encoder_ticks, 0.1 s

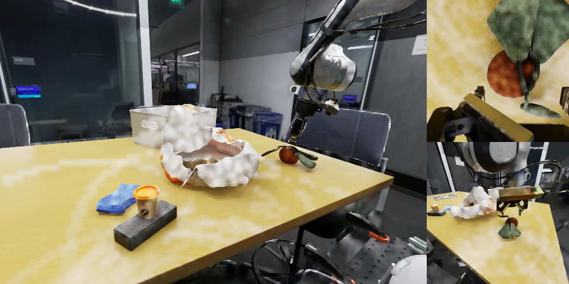R joints 9 1 -30 -143 14 156 -59, 489 -185 95, 23 2 -97, -42 91 -8, 83. Camera 29 545 296, 78 -57 -26, -59 -81 4
2147,2054,1706,425,2211,3822,1372,83

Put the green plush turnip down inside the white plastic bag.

2148,2067,1706,439,2212,3819,1371,83
